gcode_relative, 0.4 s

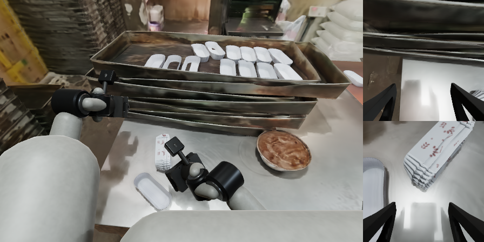R 368 82 73, 51 46 -72, 68 -74 1, 62. L 551 288 189, 74 -8 -67, -10 -99 0, 64. Base. Camera 63 60 606, 71 1 -71, 0 -100 -1

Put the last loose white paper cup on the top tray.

T1 G91 G1 X0.0 Y0.0 Z0.0 A0.0 B0.0 C0.0 S63.2
T2 G91 G1 X0.0 Y0.3 Z0.1 A0.0 B0.0 C0.0 S64.7
M100 (base) -8.0 16.0 2.3
